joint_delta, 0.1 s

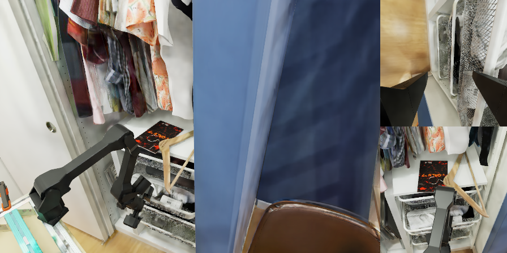R joints -20 170 52 51 -9 -108, 307 -89 -286, 43 0 -90, 90 0 43, 71. Camera -246 -594 674, 74 35 -57, 41 -91 -2

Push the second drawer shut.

R510503522498501511501
